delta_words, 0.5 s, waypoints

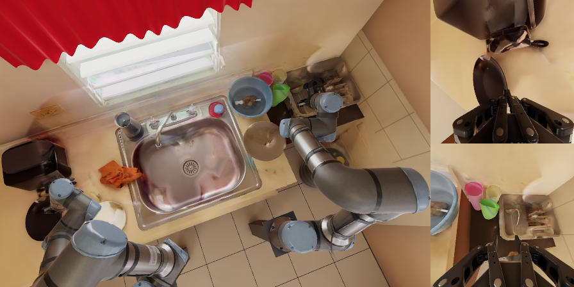R 461 1094 568, 6 88 48, 96 -19 22, 45. L -708 1148 37, -48 85 -22, 78 52 35, 4. Camera 1395, 0 95 30, 100 0 0

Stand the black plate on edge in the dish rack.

R left 100 up 40 near 80 tipaway 3 ccw 8 tipright 1 L right 30 up 100 away 10 tipaway 13 tipright 28 close 4
